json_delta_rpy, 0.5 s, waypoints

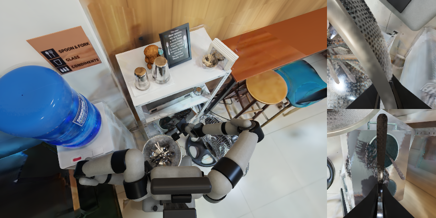R 334 -60 -426, 29 41 -86, 66 57 49, 5. L 96 154 -544, 36 -21 -91, -53 76 -38, 12. Camera 36 56 680, 36 -2 -93, -3 -100 1

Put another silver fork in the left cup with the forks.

{"right": {"position": {"x": 88.5, "y": 11.4, "z": -62.2}, "rotation": {"roll": -19.5, "pitch": -24.3, "yaw": 17.4}, "grip": 0.00}, "left": {"position": {"x": 0.1, "y": -0.2, "z": 0.1}, "grip": 0.00}}
